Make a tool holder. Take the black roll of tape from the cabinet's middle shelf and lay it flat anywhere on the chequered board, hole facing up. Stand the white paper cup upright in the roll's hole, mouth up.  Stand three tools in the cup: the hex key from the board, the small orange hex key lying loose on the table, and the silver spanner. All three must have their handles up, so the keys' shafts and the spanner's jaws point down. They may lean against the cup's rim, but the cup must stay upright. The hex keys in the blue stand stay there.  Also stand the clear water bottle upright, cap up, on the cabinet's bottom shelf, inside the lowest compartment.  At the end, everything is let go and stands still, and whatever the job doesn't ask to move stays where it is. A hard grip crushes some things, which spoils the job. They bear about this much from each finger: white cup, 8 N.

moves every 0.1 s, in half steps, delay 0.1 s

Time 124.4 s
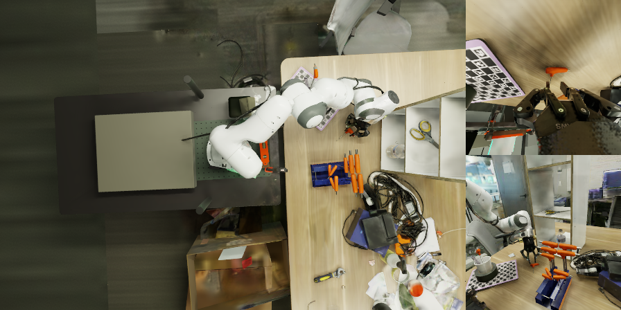C592 R631990278467586462566492426030e554865300

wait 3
R496520501500504500500
R493542500501506502500
R493552500503506500500
R495558503503506500500
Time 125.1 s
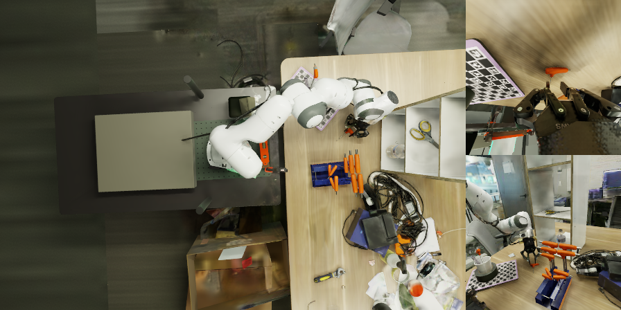C592 R630993277466585461566491425030e554867300

R500546507504504499500
R505530511506504498500
R508518514508504497500
R508512514509504496500
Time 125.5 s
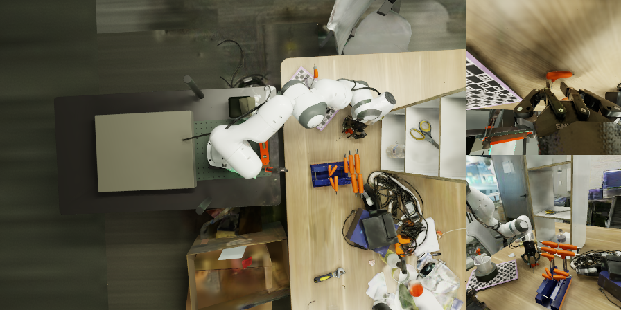C592 R630997276465584459566490425030e555870300

R506510515510504498500
R505510514509504499500e500504500
R502510510509504499500e500504500
R502508506
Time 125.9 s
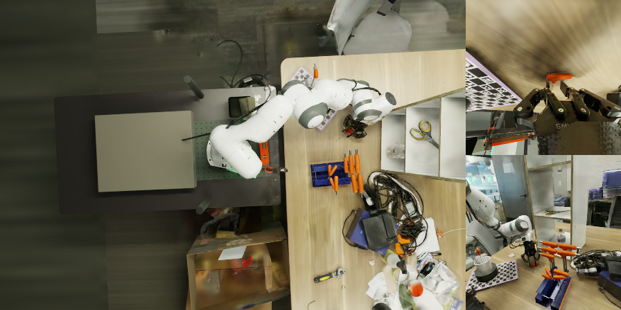C592 R630998278465586463563492423030e555871300

R503506500503498500470
R502502496500496500470
R502500496500496500473
R500500497499498498482
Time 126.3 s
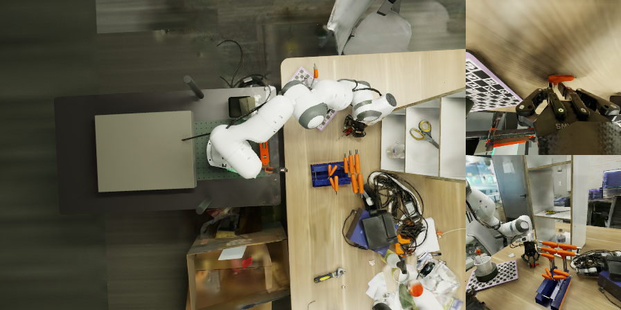C592 R631998278465587464564493423014e555871300

R499500498497498500487
R499500498497498500487
R497500500497498500487
hold
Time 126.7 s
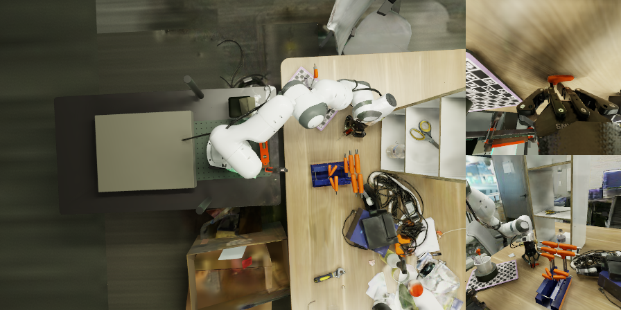C592 R631998277466587463564493424013e555871300

hold
hold
hold
R497474500
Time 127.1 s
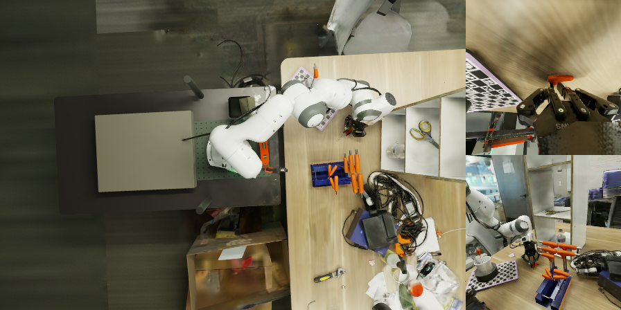C592 R631998277467586462565492424013e554871301

R497446500
R496418501
R492398503
R483412504503504505490
R478434503503504505490
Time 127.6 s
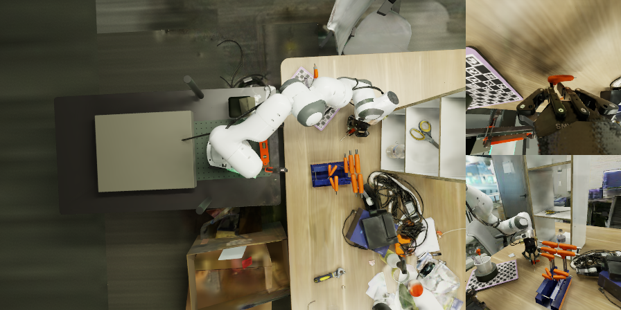C592 R634989278468587462564490424013e553867302

R476458500502502506490
R475474496502502506490
R478480496500500507490
R479480498
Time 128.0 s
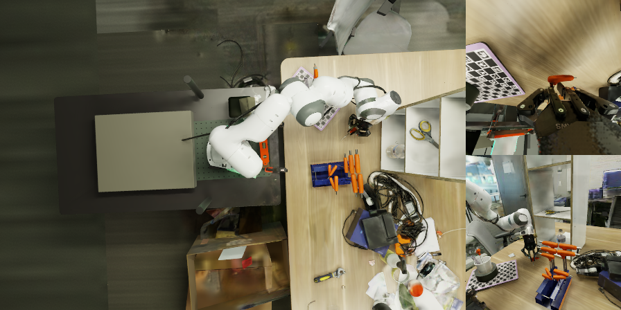C592 R632987277467587463564492424013e552864301

R484480499
R490482500
R494488502
R497494502
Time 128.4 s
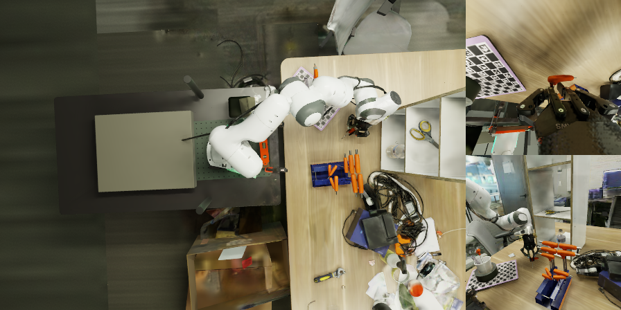C592 R631984277466586463564493424013e552862301

hold
R502506499
R503506498
R503506498
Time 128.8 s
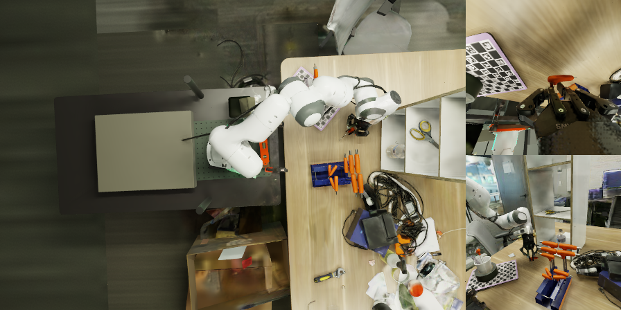C592 R630984278465586463565493424013e552861301

R506504498
R506504498
R506504498
R506504498
R506504501
R506504501
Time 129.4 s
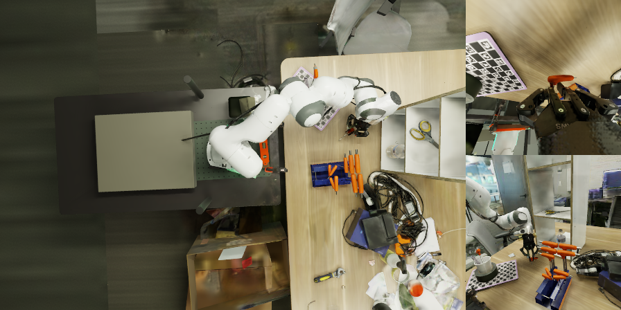C592 R630984278465586463564494424013e552861301

R507502503
R507502503
R506502501
R506502501
R504504499
R503504498
R503504498
hold
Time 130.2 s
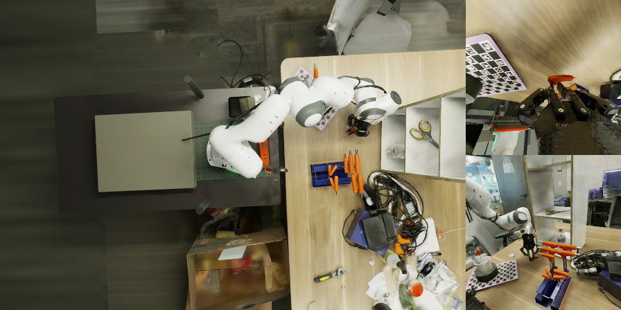C592 R630985277465586463564493424013e552862301

hold
hold
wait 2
R495490506507496493490
R489482512513490484490
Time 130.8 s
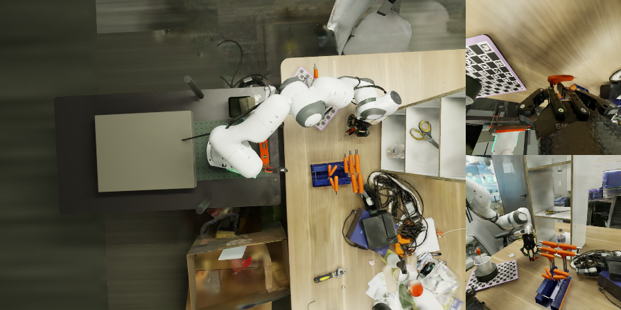C592 R632985278467587463565492424013e552861301

R475470520523484477490
R455456527532478475490
R440442533539476475490
R430436532543476474490
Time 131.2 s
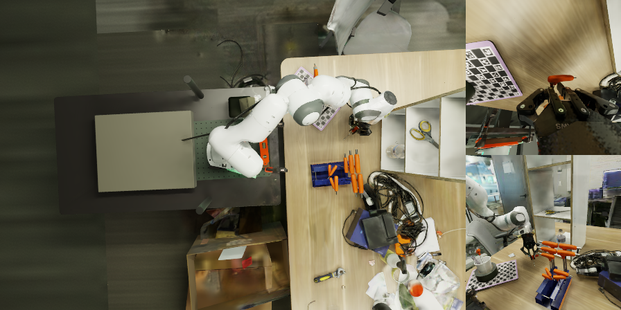C592 R635982281486594470572488431013e546850301

R424432534547478477490
R418434536547476477490
R414430541548476478490
R410428546548476478490
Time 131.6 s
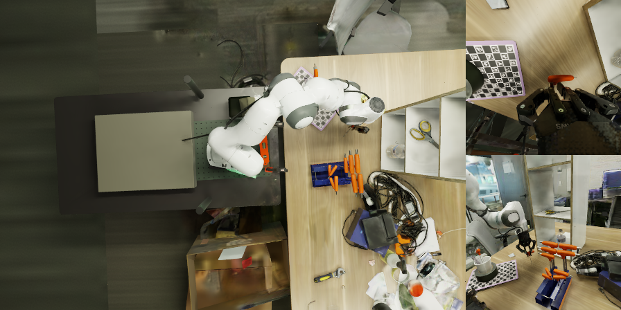C592 R630975286502599488578491438013e539835295

R404420555549476480490
R401414557549474480490
R394406568549474480490
R386400575547474479490
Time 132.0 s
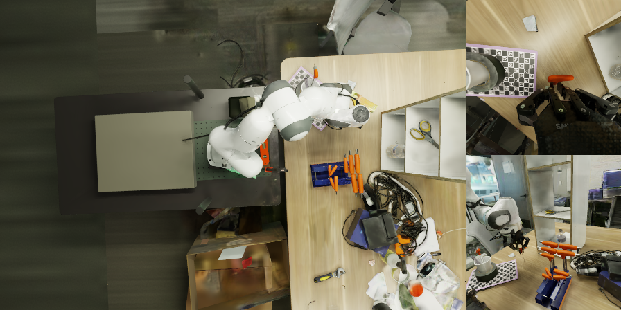C592 R621965298514598513584495446013e532821284

R387406569540476484490
R392416562532478487490
R399430551526480489490
R419454528519486492490
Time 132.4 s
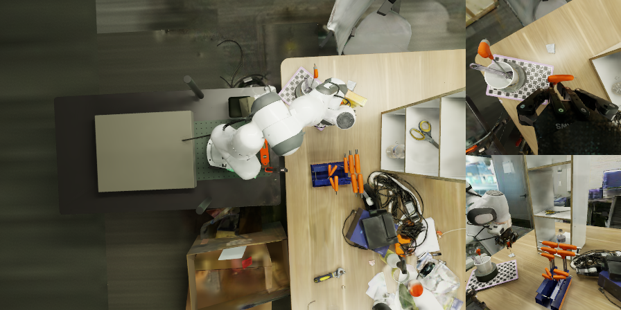C592 R611954309518594530589497454013e524813275

R422462525517488493490
R421464531517488493490
R416460540520486493490
R429468528514488495490
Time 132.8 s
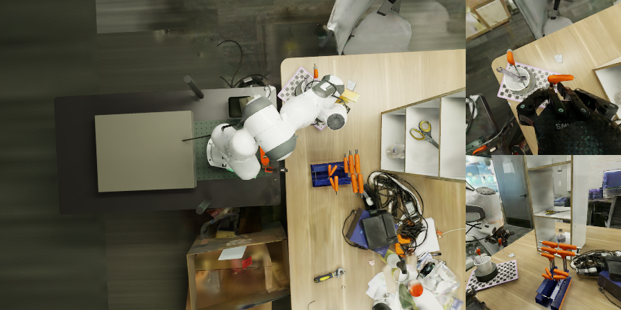C592 R604949316520590539591497459013e518809271

R424468531517488496490
R420470539519486496490
R411468551524482496490
R425476536518486497490
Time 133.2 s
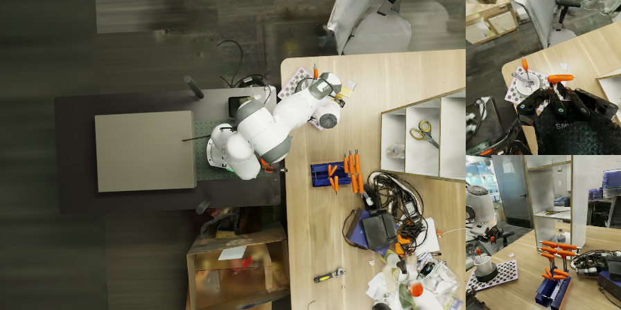C592 R597944324520586548593497465013e513807269

R422482538520484498490
R416486544522482497490
R422492538520482498490
R424506534520480498490
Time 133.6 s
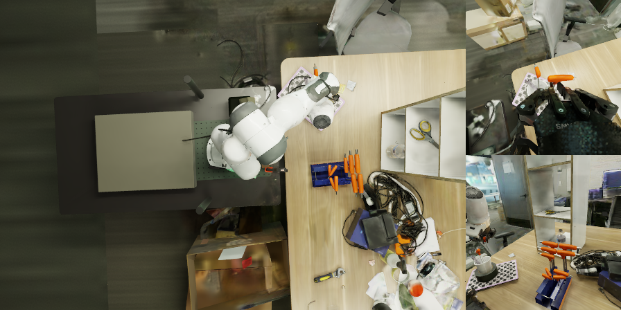C592 R590942332518580557596498472013e510806268

R427518529522478499490
R437538518520480498490
R450554506519480499490
R465570493513486501490
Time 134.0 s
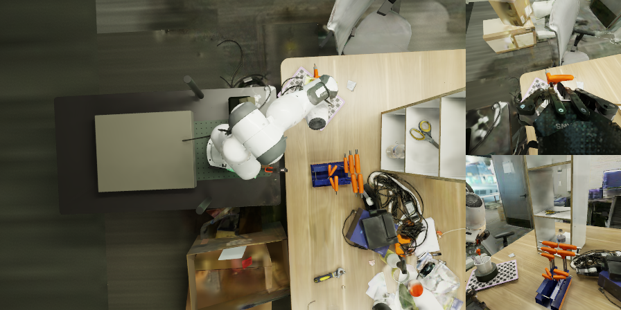C592 R582944337512574566599499483013e511806269

R478578483508492501490
R486582480
R491582484
R497580485
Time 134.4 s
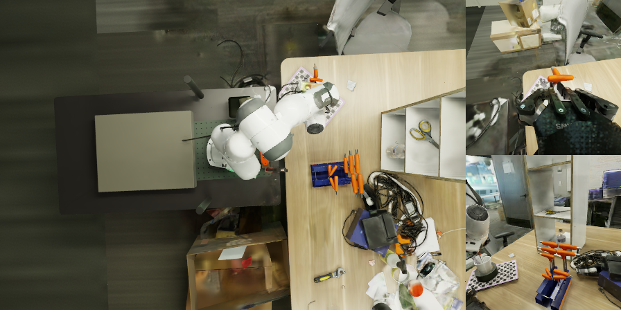C592 R579954336508573568599501487013e517809272

R498578487
R501562487
R501556487
R501548487
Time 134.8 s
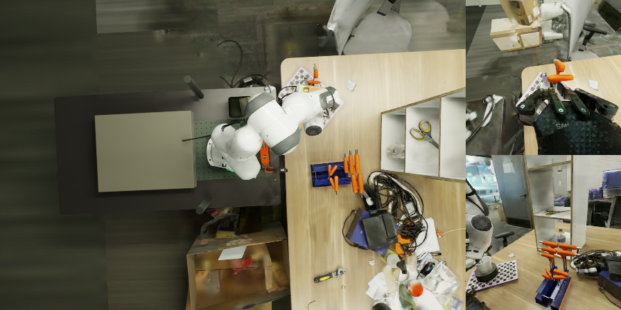C592 R579962335507572568599501488013e523813277

R501544487
R500540486
R499532488
R498528487
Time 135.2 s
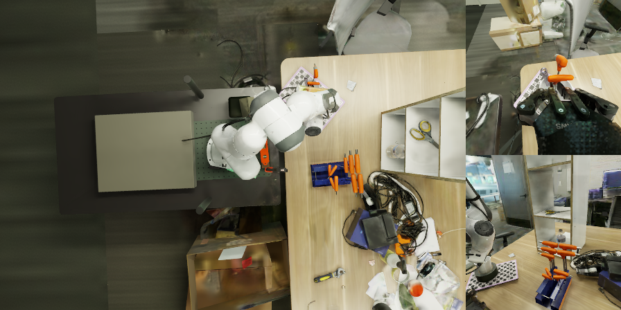C592 R579967335507572569599501488013e527816279

R498526487e521514502
R498528487e521514502
R498528487
R496528488
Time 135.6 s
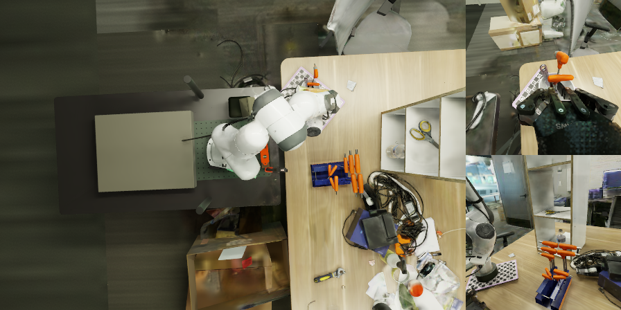C592 R579970334508572569599501488013e529817280

R494522492
R493516493
R493512493
R493508493
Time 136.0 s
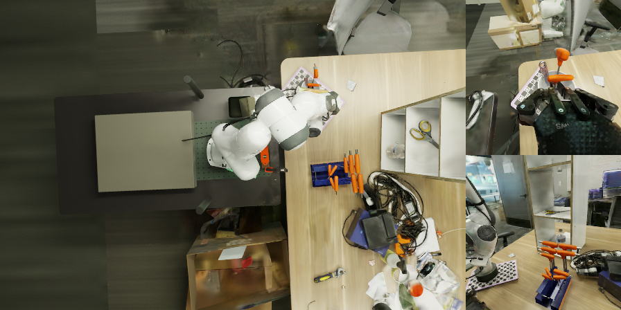C592 R580971334507572569599501488013e531818280

R493508493
R491508491
R491506491502502499514
R493502493500500500511
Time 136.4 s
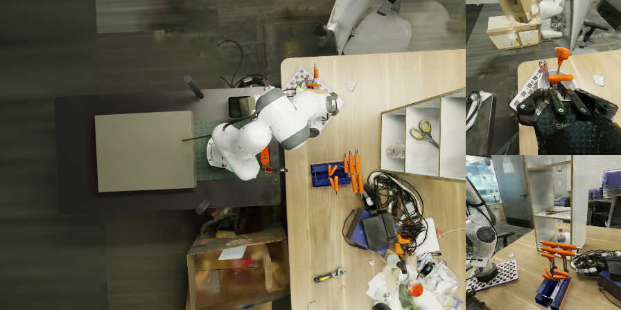C592 R579972333509572569599500487013e531819281

R494500495500500500511
R495496496
R496496498
R499496498
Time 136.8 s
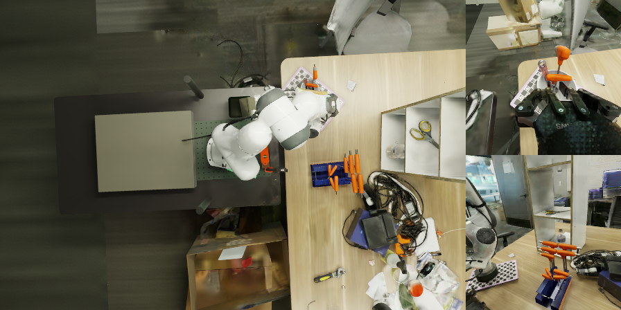C592 R579973333509572569599501487024e531819281

R499494498
R500494500
R500494500
R500494500
R500496500
R500496500
hold
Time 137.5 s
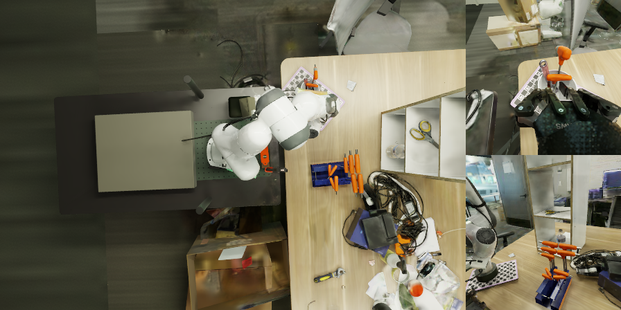C592 R579972333509572569599500486024e531818280

hold
hold
hold
hold
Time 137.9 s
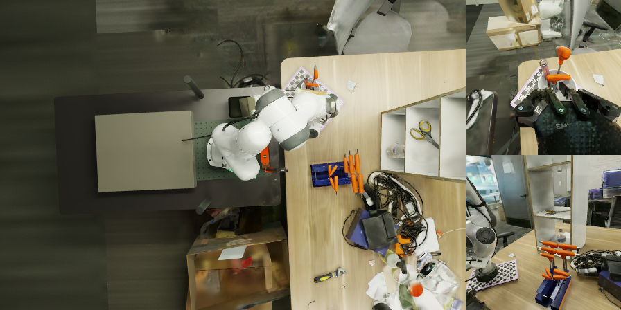C592 R579972333509572569599500486024e531818280

hold
R495486486
R495472472
R493454459
R492440450
R490420444
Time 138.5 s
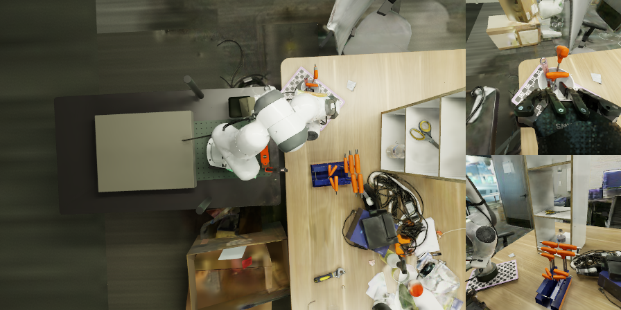C592 R578969328509572569599499487024e527815277

R489404442
R489386439501502502540
R489370439501502502540
R491374443500504500540
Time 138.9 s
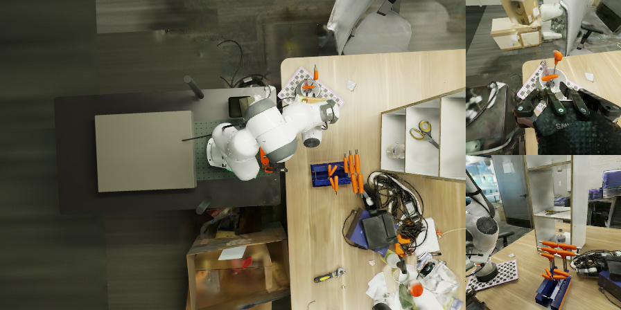C592 R577954320508571570599500488040e515807266

R492382447498504501540
R494418460497504500536
R496452473497504500527
R499480481496504501519
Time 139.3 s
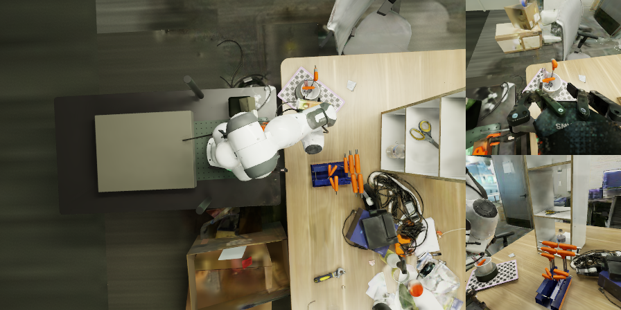C592 R576941317509570571599500488070e503803258

R503498483494502502510
R508504484494502502500
R512504486494502502500
R512502489
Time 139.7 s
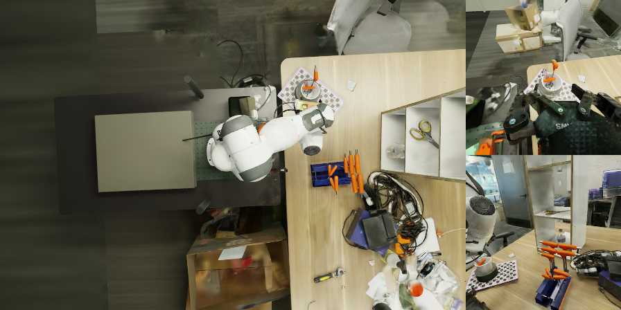C592 R575941315509571570599500487080e500802256

R511500495
R509500499
R508498504
R506498505
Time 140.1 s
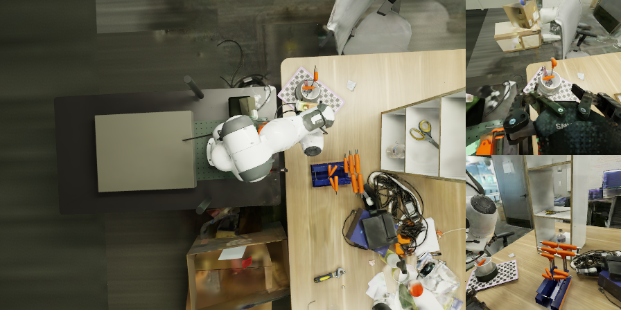C592 R576941314509572569599501487080e500802256

R503500505
hold
hold
hold
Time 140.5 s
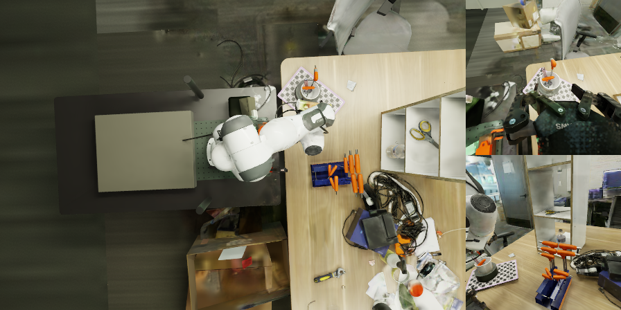C592 R576941315509572569599500487080e500802256

hold
hold
hold
hold
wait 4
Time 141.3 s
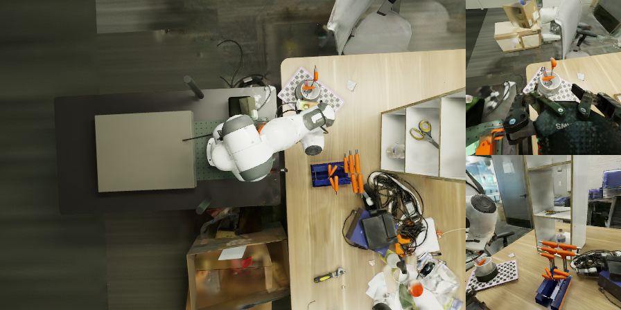C592 R576941315509572569599501487080e501802256

hold
hold
hold
hold
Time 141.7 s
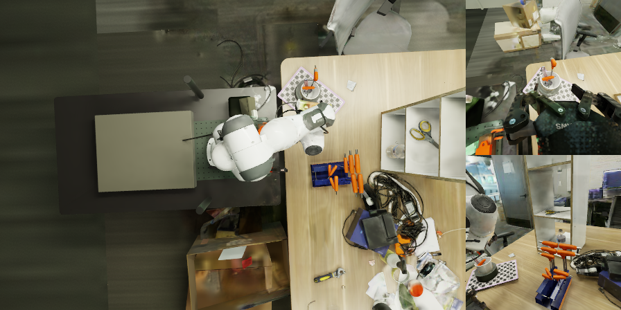C592 R576941315509572569599501487080e501802256

hold
hold
hold
hold
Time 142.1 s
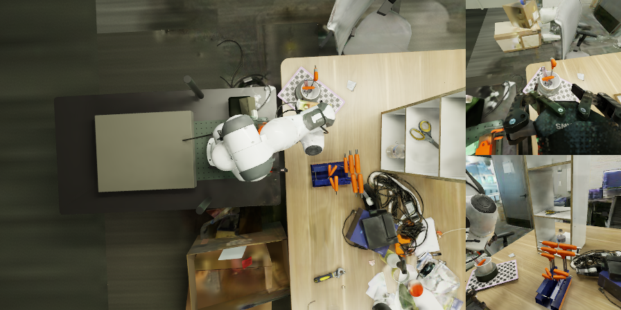C592 R576941315509572569599501487080e501802256

hold
hold
hold
hold
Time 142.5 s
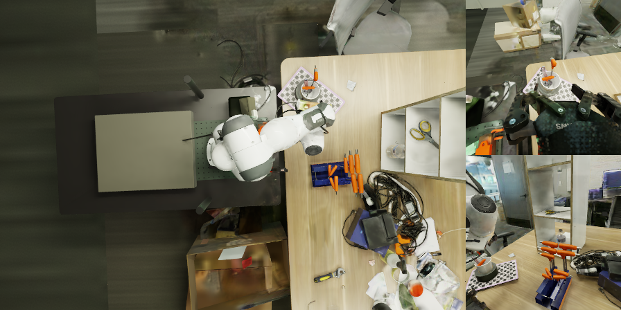C592 R576941315509572569599501487080e501802256

done
